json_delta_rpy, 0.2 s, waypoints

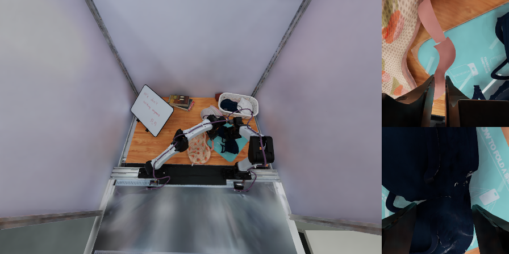R 280 -300 32, 32 7 -94, 23 -97 0, 69. L 264 -138 63, 16 0 -99, 37 -93 6, 10. Camera -172 14 967, 51 2 -86, 2 -100 -1

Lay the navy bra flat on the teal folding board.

{"left": {"position": {"x": -5.3, "y": 11.1, "z": -9.9}, "rotation": {"roll": 4.2, "pitch": 0.0, "yaw": 1.1}, "grip": 0.09}}
